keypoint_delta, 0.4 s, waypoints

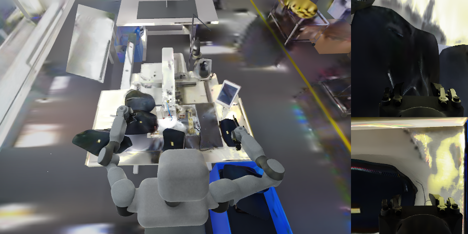R 516 1414 548, 20 98 8, 12 6 -99, 63. L -390 1330 803, -6 91 41, -14 -41 90, 58. Camera 1439, 0 86 51, 100 0 0

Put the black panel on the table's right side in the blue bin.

R501510501499499506501500497 L499515499501502494501498502
